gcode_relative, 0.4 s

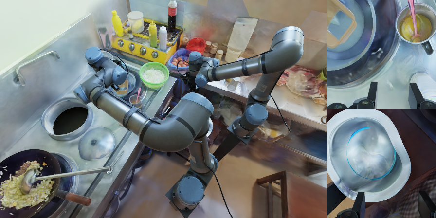R 430 -244 77, -22 10 -97, 88 -40 -24, 56. L 689 228 297, 15 -19 -97, -99 4 -16, 33. Camera 21 464 1048, 39 -38 -84, -69 -73 1

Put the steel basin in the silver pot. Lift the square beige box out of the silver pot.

T1 G91 G1 X4.5 Y27.6 Z-105.3 A2.7 B6.4 C16.4 S55.2
T2 G91 G1 X84.5 Y-42.7 Z-59.5 A6.7 B-1.0 C-24.6 S33.8
